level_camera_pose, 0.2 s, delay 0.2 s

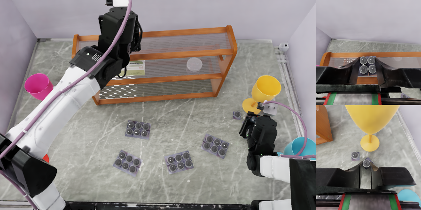R 341 825 334, 23 48 85, 97 0 -26, 23. L -108 534 499, -6 37 93, 100 1 6, 50. Camera 852, -1 90 44, 100 1 0
R585706334523548585597500474023 L473633375494537593600501506050

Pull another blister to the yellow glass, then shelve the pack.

R585706334523548585597500474017 L473633375494536593600501506045
